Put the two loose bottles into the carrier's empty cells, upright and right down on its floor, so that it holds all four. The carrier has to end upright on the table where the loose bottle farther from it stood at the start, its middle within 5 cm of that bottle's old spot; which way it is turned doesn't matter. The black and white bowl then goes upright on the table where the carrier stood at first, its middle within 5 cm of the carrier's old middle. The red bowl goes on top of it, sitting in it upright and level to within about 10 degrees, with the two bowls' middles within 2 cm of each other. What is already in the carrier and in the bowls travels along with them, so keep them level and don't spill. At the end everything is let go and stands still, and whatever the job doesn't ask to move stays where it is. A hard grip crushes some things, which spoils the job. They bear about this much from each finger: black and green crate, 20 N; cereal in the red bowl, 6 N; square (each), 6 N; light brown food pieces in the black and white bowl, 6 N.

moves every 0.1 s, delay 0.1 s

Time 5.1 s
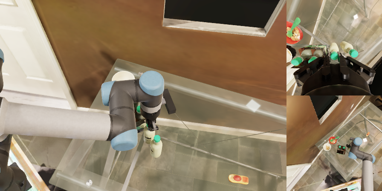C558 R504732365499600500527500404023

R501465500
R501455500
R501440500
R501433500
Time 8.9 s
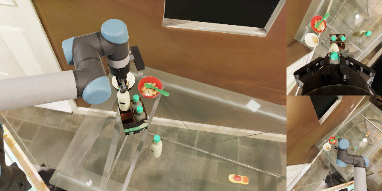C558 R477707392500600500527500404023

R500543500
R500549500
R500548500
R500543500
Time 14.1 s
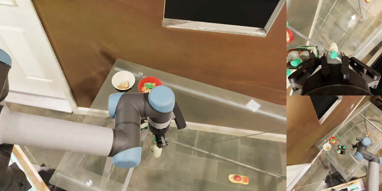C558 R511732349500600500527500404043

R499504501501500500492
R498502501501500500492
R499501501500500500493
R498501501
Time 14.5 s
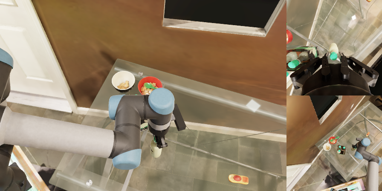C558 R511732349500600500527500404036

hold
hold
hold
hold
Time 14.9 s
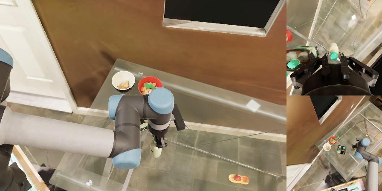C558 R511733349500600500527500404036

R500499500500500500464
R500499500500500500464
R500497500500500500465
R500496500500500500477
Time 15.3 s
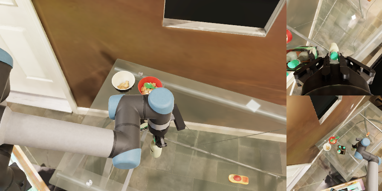C558 R510733349500600500527500404023

R500487501500500500476
R500479501500500500476
R497461504
R493449507
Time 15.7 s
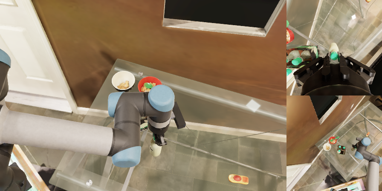C558 R510727350499600500527500404023

R487435514
R483430518
R478427522
R476427523
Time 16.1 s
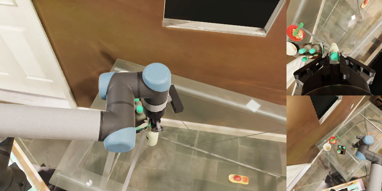C558 R504703356499600500527500404023

R467441531
R459454539
R454478543
R456492541
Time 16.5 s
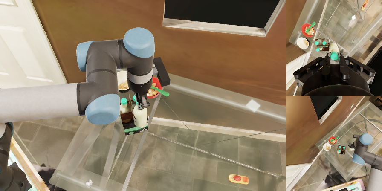C558 R490686368499600500527500404023

R467503531
R475503523
R487502512
R492501507
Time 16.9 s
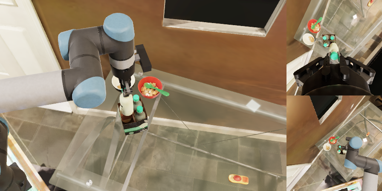C558 R480687378499600500527500404023

R499500502
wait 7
R500501501
R500502501
R500509501
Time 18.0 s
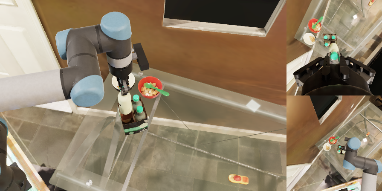C558 R480687378500600500527500404023

R500516501499500500490
R501526501
R502531501
R502533500
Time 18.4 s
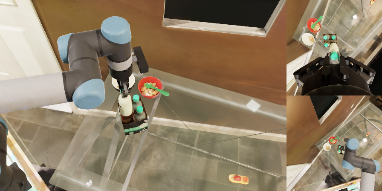C558 R480695379500600499527499404023

R502530500
R501525500
R500522500
R500523500
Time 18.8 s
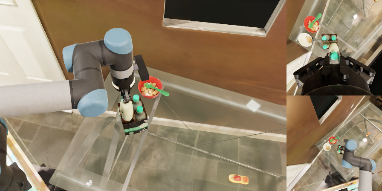C558 R481703379500600499527499404023

R500525500
R500533500
R500539500
R500545500
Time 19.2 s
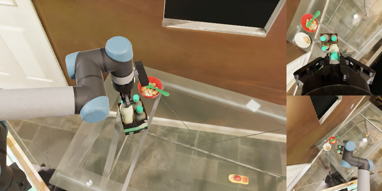C558 R481714379500600499527499404023

R500546500
R499538500
R499531499
R500517499
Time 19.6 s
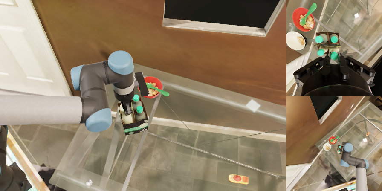C558 R481727379500600499527499404023

R500512499
R500505500
R500504500
R500502500
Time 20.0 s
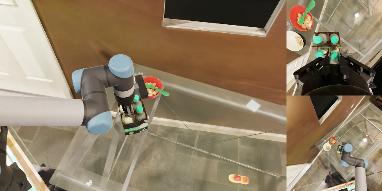C558 R481729379500600499527499404023

R500502499
hold
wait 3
R501500498500498500490
R503500497500496500490
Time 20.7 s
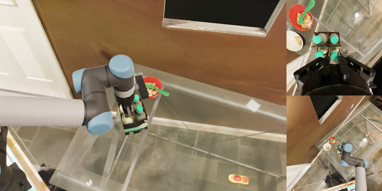C558 R481730379500600499528499404023

R505500495500493499490
R506500494500492499490
R509500490500488500490
R511499488500485500490
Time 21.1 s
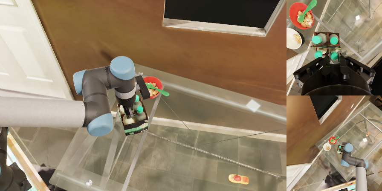C558 R482730377500600499537499407023

R517499482500478500490
R521499478500474499490
R527499471500469500490
R530499468500468500490
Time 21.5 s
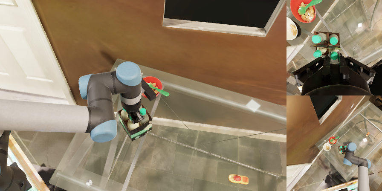C558 R489730369501600499564499423023

R533499465500469500490
R534500465500471499490
R534500465500475499490
R533499465500477500490
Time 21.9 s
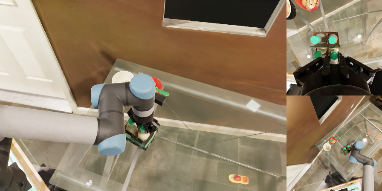C558 R501730357501600499588499452023

R532499467500482500490
R530499468500484500490
R526499473500489500490
R522499477500491500490
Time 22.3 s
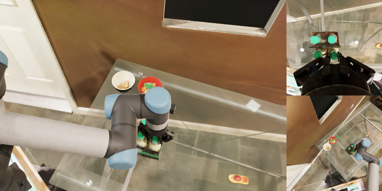C558 R511730345501600499596499471023

R516500483501495500490
R512501487501496499490
R506502493
R503504498
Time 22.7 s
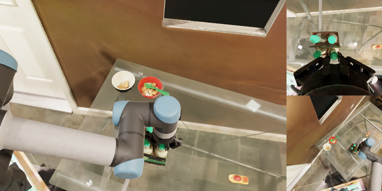C558 R516730340501600500597499476023

R501504500
R500503501
R500501500500500500518
R500501500500500500518
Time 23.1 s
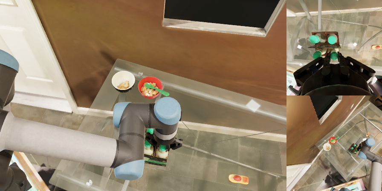C558 R516731340501600500597499476023

R500500500500500500518
R500500500500500500512
hold
hold
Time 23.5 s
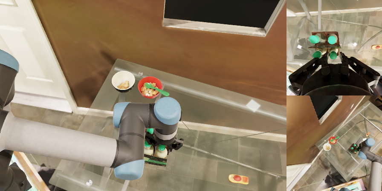C558 R516731340501600500597498476042

hold
R500498500
R500497500
R500488500
R500479500
R499466502
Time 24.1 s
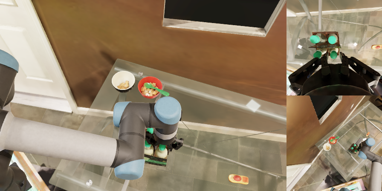C558 R516729340501600500597499476042

R498459503
R489465517500497499488
R482475530500494498488
R471488547500490497488
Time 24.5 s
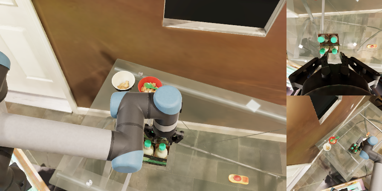C558 R512718345501600500598499479031

R466493555500488496500
R460501562500487496500
R459505565501487496500
R458512565501487496500
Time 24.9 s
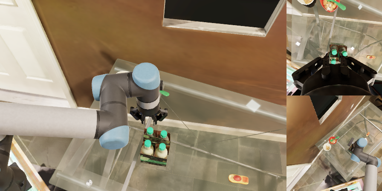C558 R499718366506600500600494494029

R459517565501486495500
R459523564500487495500
R460526563500487496500
R460529562500488497500
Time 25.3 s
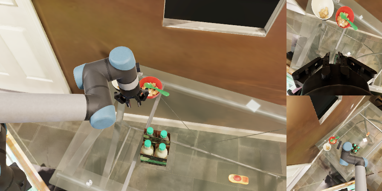C558 R485725390511599502599489511029

R461531561500487497500
R461531561500487496500
R462531559500487496500
R465528554500489497500
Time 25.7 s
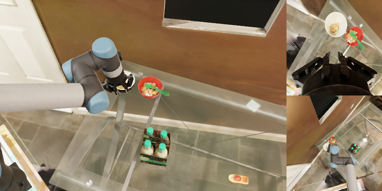C558 R471736412515599505595484527029

R468526548500491498500
R476519535500493498500
R483514526500495499500
R491508513500497499500
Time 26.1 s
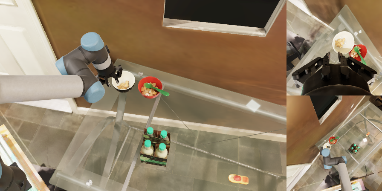C558 R462743426517598507592482536029

R495505508
R498502502
hold
hold
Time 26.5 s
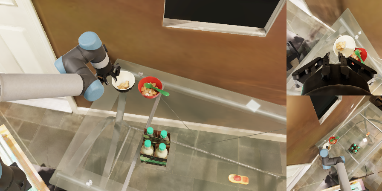C558 R461744428517598507591481537029

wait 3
R500502501
R500503502
R500510505
R500515508
R501524510
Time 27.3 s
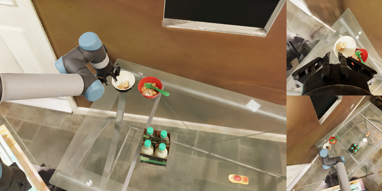C558 R461748429517598507591482537029

R502527510
R504526506
R504522503
R503514501
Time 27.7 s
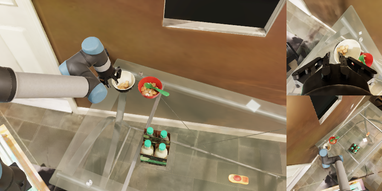C558 R462757432517598507591481537029

R502509501
R501503500500500500488
R500501500500500500488
R500499500500500500489
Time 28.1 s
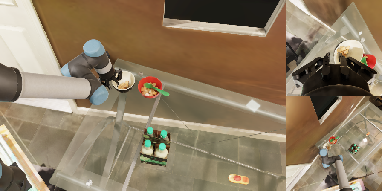C558 R462759432517598507591481537018

hold
hold
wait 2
R501499500500500500482
R501499500500500500482
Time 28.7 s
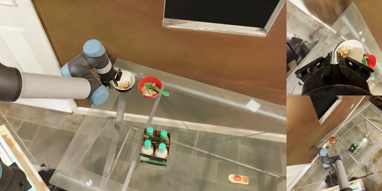C558 R462759432517598507591482537017

R501498500500500500483
R500499500500500500494
R500498500500500500494
R501498500500500500494
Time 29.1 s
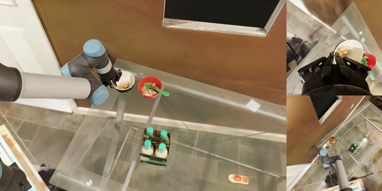C558 R462759432517598507591482537006

R501493499
R501488499
R502481492
R504477487
R507482472
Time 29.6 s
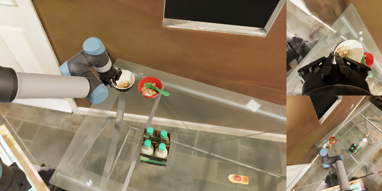C558 R463753430517598506591482537006

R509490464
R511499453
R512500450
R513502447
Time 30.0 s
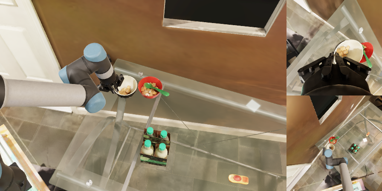C558 R466751415517598506591482537003

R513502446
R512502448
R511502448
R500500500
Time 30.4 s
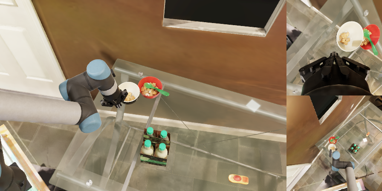C558 R471752395517598506591482537001

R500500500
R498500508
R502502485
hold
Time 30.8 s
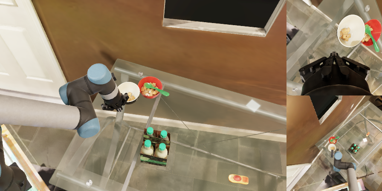C558 R471752395517598507591482537001

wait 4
R499499501
R499497500
R498490500
R497484499
R495481508500500500529
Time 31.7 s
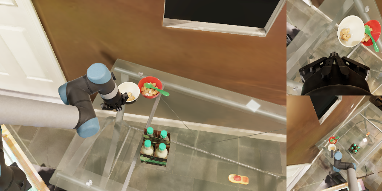C558 R470749395517598507591482537001

R493482517500500500529
R492489533500500500528
R491495541500500500515
R493507543
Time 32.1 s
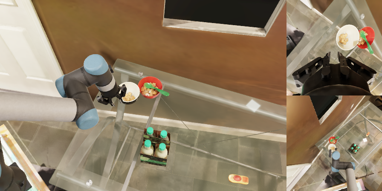C558 R468745404517598507591482537030

R494515539
R499525525
R503530513
R505528503
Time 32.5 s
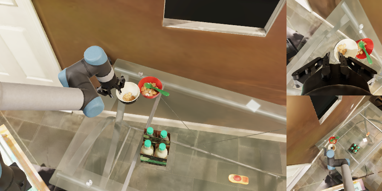C558 R467752415517598507591482537030

R504524502
R502515501
R502510500
R500504499500500500488
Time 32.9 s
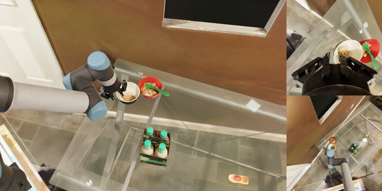C558 R468758415517598507591482537030

R500502499500500500488
R500501499500500500489
hold
hold
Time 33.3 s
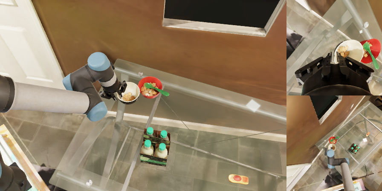C558 R468759415517598507591482537018

hold
R500500500500500500482
R500500500500500500482
R500500500500500500483
hold
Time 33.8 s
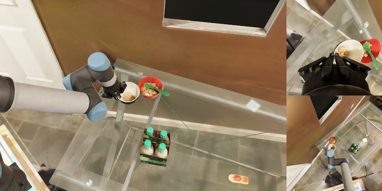C558 R468759415517598507591482537005

R500499500500500500495
R500498500500500500495
R500493499
R500487498
R502480491
R504477484
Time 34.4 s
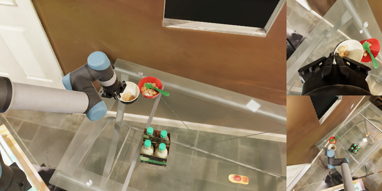C558 R468756414516598507591482537005

R507483470
R508491461
R509498452
R510499450
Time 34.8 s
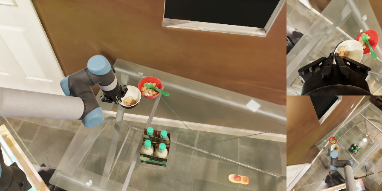C558 R470752401516598507591482537005

R509500453
R508500458
R505499470
R504499478
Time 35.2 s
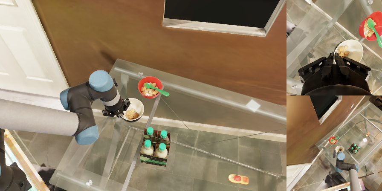C558 R473753385516598507591482537005

R502498489
R502498494
R501498499
hold
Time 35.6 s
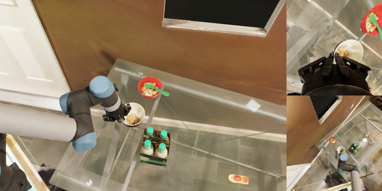C558 R474753382516598507591482537005

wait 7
R500501500
R500505500
R500508500
R500512500
R500514500
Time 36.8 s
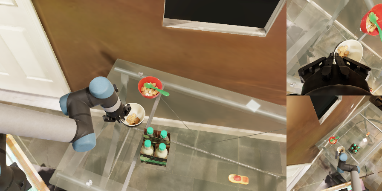C558 R474754382517598507591481537005

R500513499
R499511499
R499507500
R499506500
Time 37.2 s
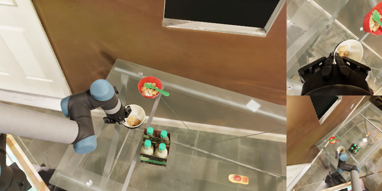C558 R474758382517598507591481537005

R499504500499500500523
R500503500499500500523
R499502500500500501523
R499502500500500501511
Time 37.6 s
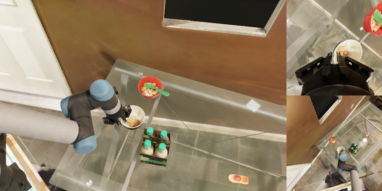C558 R474758382517598507591481537027

hold
hold
hold
R500499500
